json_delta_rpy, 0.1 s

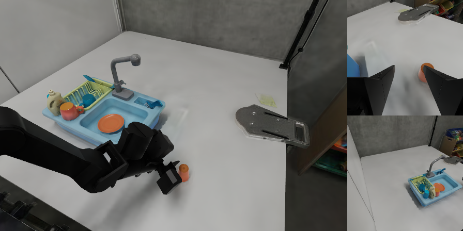R 486 -233 96, 74 -35 -58, -53 -83 -17, 52. Camera 206 -359 576, 65 28 -71, 40 -91 1

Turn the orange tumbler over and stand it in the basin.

{"arm": {"position": {"x": -6.4, "y": -7.6, "z": -1.1}, "rotation": {"roll": -2.8, "pitch": -0.4, "yaw": 0.4}, "grip": 0.62}}
